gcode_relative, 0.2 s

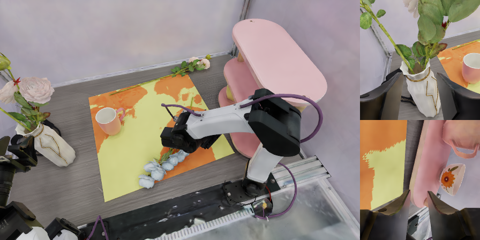R 204 -241 93, 52 -64 -57, 17 -57 80, 27. L 238 343 285, 99 -14 10, -11 -97 -20, 49. Camera -124 -3 736, 55 -15 -82, -28 -96 0

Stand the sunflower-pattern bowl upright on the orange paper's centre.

T1 G91 G1 X-7.5 Y-10.5 Z2.2 A-3.4 B1.0 C-0.7 S26.3
T2 G91 G1 X0.0 Y0.0 Z0.0 A0.0 B0.0 C0.0 S50.0
